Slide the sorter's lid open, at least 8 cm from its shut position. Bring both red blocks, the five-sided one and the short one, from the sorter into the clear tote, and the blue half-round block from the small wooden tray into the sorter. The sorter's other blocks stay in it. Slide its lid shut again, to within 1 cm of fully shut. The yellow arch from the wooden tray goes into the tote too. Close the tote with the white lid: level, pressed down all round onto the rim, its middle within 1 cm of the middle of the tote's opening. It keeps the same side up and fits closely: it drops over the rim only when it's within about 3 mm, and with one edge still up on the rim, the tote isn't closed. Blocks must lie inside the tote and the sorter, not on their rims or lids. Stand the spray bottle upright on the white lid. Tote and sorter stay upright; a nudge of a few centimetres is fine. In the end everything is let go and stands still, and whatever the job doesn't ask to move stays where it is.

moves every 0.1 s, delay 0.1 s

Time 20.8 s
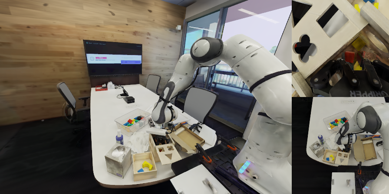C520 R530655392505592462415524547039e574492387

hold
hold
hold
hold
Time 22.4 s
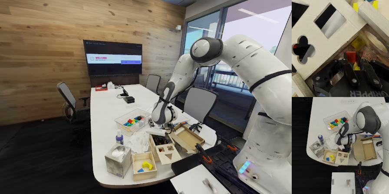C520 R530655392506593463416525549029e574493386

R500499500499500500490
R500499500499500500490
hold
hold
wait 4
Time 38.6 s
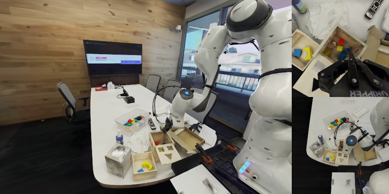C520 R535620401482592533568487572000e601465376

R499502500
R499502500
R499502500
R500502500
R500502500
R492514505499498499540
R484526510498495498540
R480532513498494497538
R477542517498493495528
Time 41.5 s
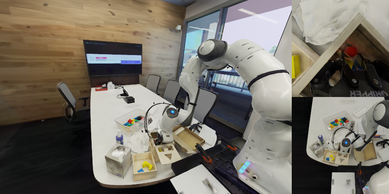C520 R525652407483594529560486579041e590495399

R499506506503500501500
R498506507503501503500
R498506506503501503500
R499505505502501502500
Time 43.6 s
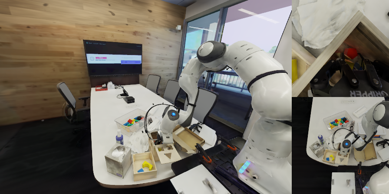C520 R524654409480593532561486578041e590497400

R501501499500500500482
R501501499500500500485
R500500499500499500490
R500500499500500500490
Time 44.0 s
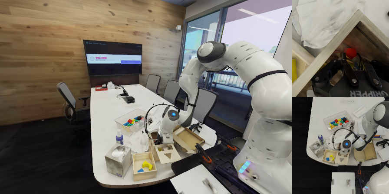C520 R524654410480592533561485578033e590497400

R500500500500500500490
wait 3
R499498498500499500490
R499495497499498501490
R499492495498497501490
R499489494497496501490
R499484492496496501490
R499480492496496502490
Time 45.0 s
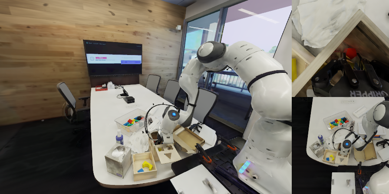C520 R524654409480593532559486579033e591497400

R499473494497497502490
R498467495499498502490
R497458494500497503490
R497452492501497503490
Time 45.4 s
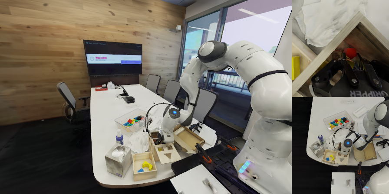C520 R523652409478593529558489581033e592496400

R500440489501497502490
R504432487
R509419487
R513409487
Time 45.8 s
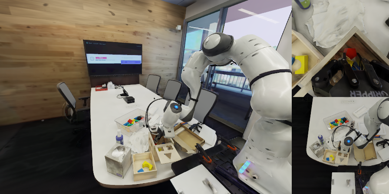C520 R522639406475593528556491582033e594485393

R513406493499506500490
R511407498499512499490
R504426509496522498490
R498445516494530498490
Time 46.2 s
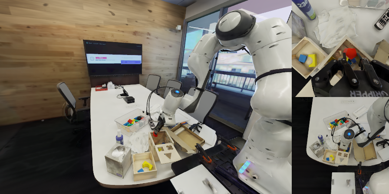C520 R522618408479594527564493576033e597470381

R490464521492536498490
R486479525491539498490
R481488527490540498490
R476491529489541499490
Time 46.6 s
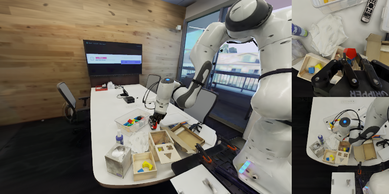C520 R520610416491597524589497546033e598466376

R471495531488542502490
R468497531488543505490
R467498532488544506490
R467498531488545507490
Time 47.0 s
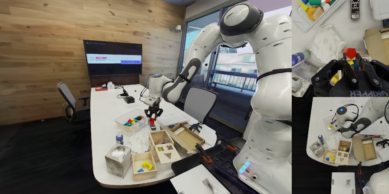C520 R514610427497599516600502505033e596471381

R466497532489545507490
R466496532489545508490
R465495533491545509490
R464494533493545510490
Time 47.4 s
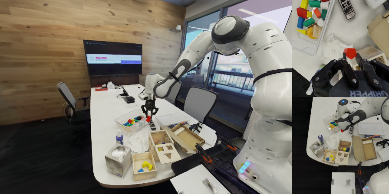C520 R507611438494600507592508461033e594478388

R464493533494545511490
R463492532495544511490
R460490533496544512490
R459489534497544513490
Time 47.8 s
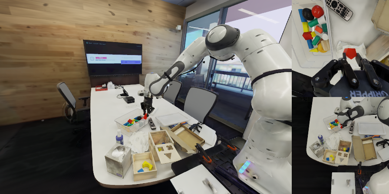C520 R502612447489599505569511429032e592483392

R458489535500545514490
R458489535503545515490
R458488535505545514490
R458487534505544514490
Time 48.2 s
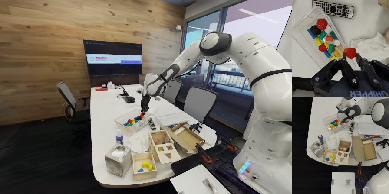C520 R495613459481597511530517406032e587488393

R459485532505541514490
R461484530505537513490
R467483524504529511490
R471483519504522509490
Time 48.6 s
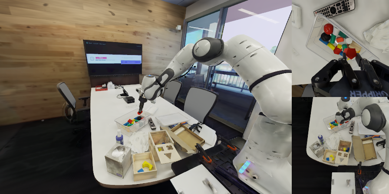C520 R487613469479594525486522404032e578493390

R476483512503514508490
R480482507502508506490
R482482504502505505490
R484482502502503505490
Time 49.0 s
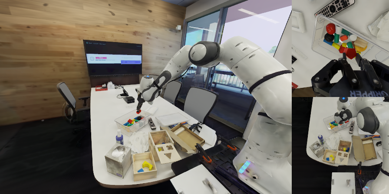C520 R485614471479594528476523406032e574495389

R484482501502503505490
R484482500501502504490
R487484499501502503490
R492488499
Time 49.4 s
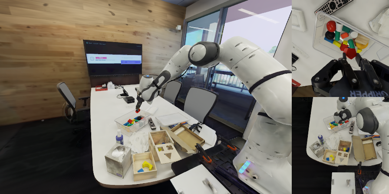C520 R483612472477593530474523406032e574495388

R498492499
R503496499
R504498499
R505499499
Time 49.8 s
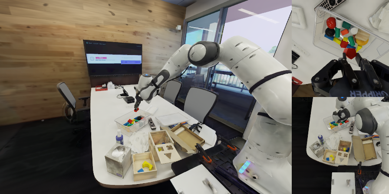C520 R480609472476592531472524407032e573495387

R504500497
R503500496
R503500496
R502500497
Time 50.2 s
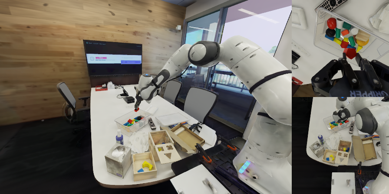C520 R481609472476592531472524407032e573495387

R501500498
hold
hold
hold
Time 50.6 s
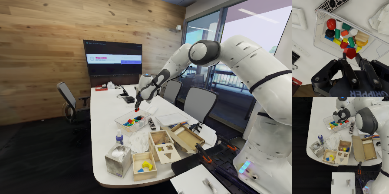C520 R482609472477592530473524407032e573494387

hold
R496514506
R492528510
R489541515
R487540517
R483544521
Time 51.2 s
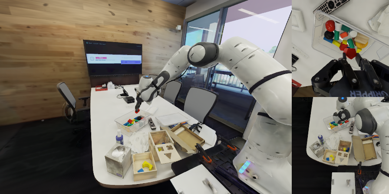C520 R482614472478593529472523407032e572497388

R481546524
R479549526
R481542524
R482545522502498501490
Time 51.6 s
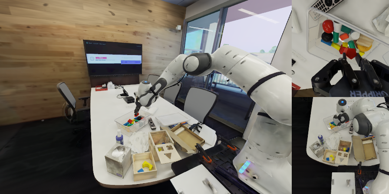C520 R480625475477593529471522407032e570508391

R484544519502497500490
R485542517502497500490
R487533514
R489530510
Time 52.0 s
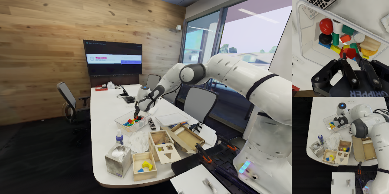C520 R478637479476592530472523407032e568521393

R490526507
R492524505
R492522504
R493520503
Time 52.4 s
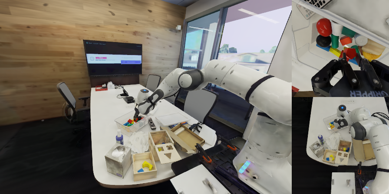C520 R477642480476592530472523407032e568527393

R493518503
R494518502
R494517502
R495517501
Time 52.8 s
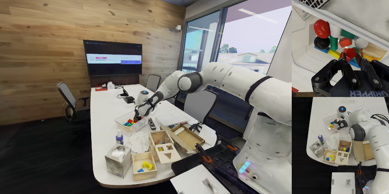C520 R477646480476592530471523407032e567530393

R495515502
R494512502
R494509503
R494508502
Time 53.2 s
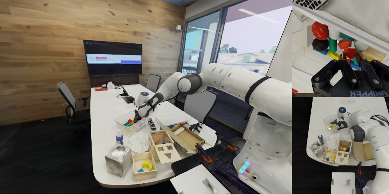C520 R477647480476592530471523407032e567532393

R494507502
R494508502
R495506502
R496504503
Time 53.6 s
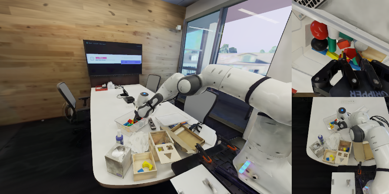C520 R477649479476592530473523407032e567533393

R498500504
R499498504
R499496503
R500495503
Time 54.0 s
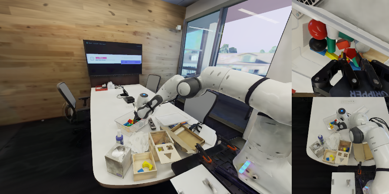C520 R476650480476592530474524406032e567536393

R500496501
R501498500
hold
R502499499
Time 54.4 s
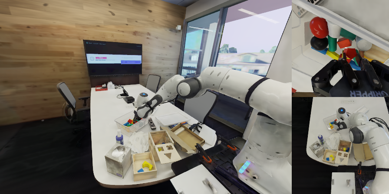C520 R476649481476592531473524407032e567537393

R502499499
R502499499
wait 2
R501499499
R501499498
R501499498
R501499499499500500514
R501499499499501500508
R501499499500500500508
hold
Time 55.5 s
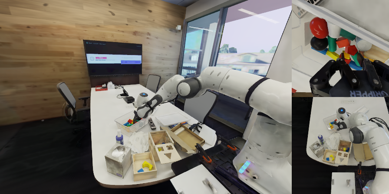C520 R476649481476592530473524407040e567536392

hold
hold
hold
hold
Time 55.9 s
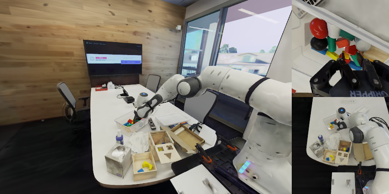C520 R476649480476592530474524407040e567535393

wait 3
R499490501
R500481500
R504461496500501500500
R509444492
R515431486497503498500
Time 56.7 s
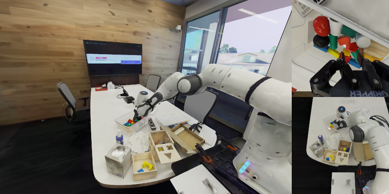C520 R476644480476592531474524407040e567530393

R520425480496505497500
R526428469494506496494
R531433459492507494494
R533451442491508494495
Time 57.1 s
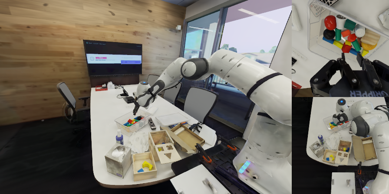C520 R478623478478593530470523407037e569509390

R531466429490508494500
R528485418490508495500
R526497414491507495500
R524502415492507495500
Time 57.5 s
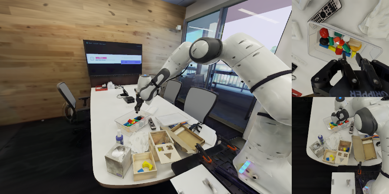C520 R485613460484596524465517408034e572490383

R522503418493507496500
R520501422494507498500
R518500424495507499500
R517499425495507499500
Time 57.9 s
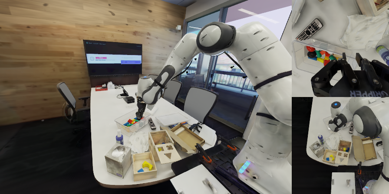C520 R492615436491598517460512409034e573480374

R516499426495507499500
R514499426495507499500
R513499427495507500500
R512499427495507500500
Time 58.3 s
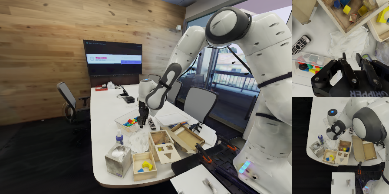C520 R499617410497599511454508412034e574473365

R511499427495507500500
R510499427495507500500
R509499426494507500500
R507499433495506500500
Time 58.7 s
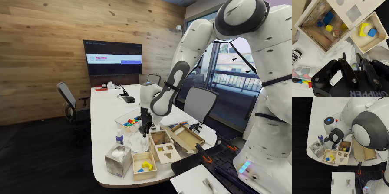C520 R504619391500600506449505414034e575469358

R505499439495505500500
R501498455497504501500
R497497467497504502500
R493496481498503502500
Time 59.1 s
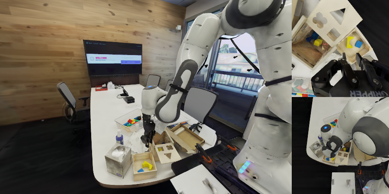C520 R508620373503600501445503416034e576466353

R490496491499502503500
R488496496500501503500
R488496497500501503500
R488496498
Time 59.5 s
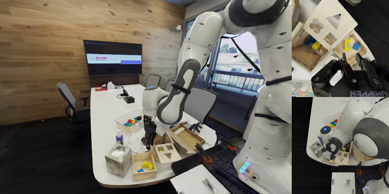C520 R509620370503600500444502417034e577465352

R487496498
R489497498
R491498498
R493499499
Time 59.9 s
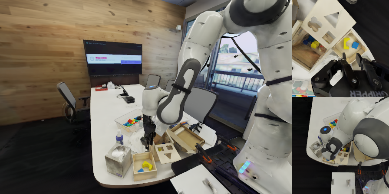C520 R508619369501600501444501417034e577465352

R495500501
R497501501
R499502501
R501502501
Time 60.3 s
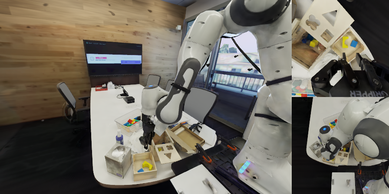C520 R506618369500600501443500418034e577465352

R501503501
R501503501
R501503501
R501503501
R501502500
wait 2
